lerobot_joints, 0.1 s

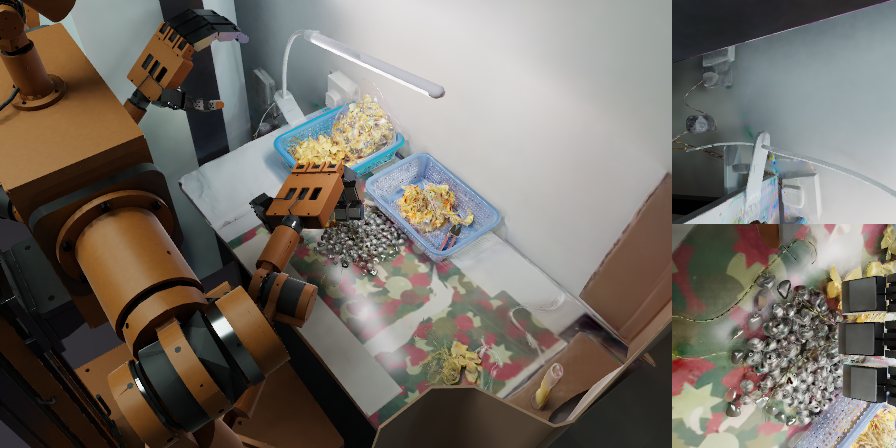R joints 100 -89 -125 -90 10 11 -23, 390 -2 51, -1 -20 -98, -96 27 -4, 61, tips -130 -49 135, -162 -117 132, -140 -147 130, -116 -173 117. L joints -58 -107 -122 102 -158 -72 -25, 406 434 164, 57 2 -82, 54 75 39, 121, tips -132 38 143, -217 178 106, -192 209 104, -161 233 94. Camera -44 -709 1049, 37 53 -76, 82 -58 0
{"right_j1.pos": 100.0, "right_j2.pos": -89.0, "right_j3.pos": -124.7, "right_j4.pos": -90.2, "right_j5.pos": 10.2, "right_j6.pos": 10.5, "right_j7.pos": -22.9, "right_grip.pos": 54, "right_thumb_x.pos": -130.4, "right_thumb_y.pos": -49.0, "right_thumb_z.pos": 135.1, "right_index_x.pos": -162.0, "right_index_y.pos": -117.4, "right_index_z.pos": 131.8, "right_middle_x.pos": -139.7, "right_middle_y.pos": -146.9, "right_middle_z.pos": 129.8, "right_ring_x.pos": -116.2, "right_ring_y.pos": -172.6, "right_ring_z.pos": 116.7, "left_j1.pos": -57.7, "left_j2.pos": -106.6, "left_j3.pos": -121.9, "left_j4.pos": 101.9, "left_j5.pos": -157.5, "left_j6.pos": -71.9, "left_j7.pos": -25.4, "left_grip.pos": 100, "left_thumb_x.pos": -131.5, "left_thumb_y.pos": 38.0, "left_thumb_z.pos": 142.9, "left_index_x.pos": -217.1, "left_index_y.pos": 178.3, "left_index_z.pos": 105.8, "left_middle_x.pos": -192.1, "left_middle_y.pos": 209.3, "left_middle_z.pos": 104.0, "left_ring_x.pos": -161.2, "left_ring_y.pos": 232.6, "left_ring_z.pos": 93.5}

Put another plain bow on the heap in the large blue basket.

{"right_j1.pos": 100.7, "right_j2.pos": -89.2, "right_j3.pos": -125.3, "right_j4.pos": -86.8, "right_j5.pos": 9.8, "right_j6.pos": 7.5, "right_j7.pos": -22.4, "right_grip.pos": 53, "right_thumb_x.pos": -130.6, "right_thumb_y.pos": -49.1, "right_thumb_z.pos": 135.1, "right_index_x.pos": -162.0, "right_index_y.pos": -117.5, "right_index_z.pos": 131.9, "right_middle_x.pos": -139.7, "right_middle_y.pos": -146.9, "right_middle_z.pos": 129.9, "right_ring_x.pos": -116.3, "right_ring_y.pos": -172.7, "right_ring_z.pos": 116.7, "left_j1.pos": -58.0, "left_j2.pos": -106.3, "left_j3.pos": -122.0, "left_j4.pos": 101.3, "left_j5.pos": -157.7, "left_j6.pos": -72.1, "left_j7.pos": -25.4, "left_grip.pos": 100, "left_thumb_x.pos": -131.4, "left_thumb_y.pos": 37.5, "left_thumb_z.pos": 143.2, "left_index_x.pos": -216.6, "left_index_y.pos": 178.0, "left_index_z.pos": 106.4, "left_middle_x.pos": -191.5, "left_middle_y.pos": 208.8, "left_middle_z.pos": 104.7, "left_ring_x.pos": -160.4, "left_ring_y.pos": 231.9, "left_ring_z.pos": 94.4}
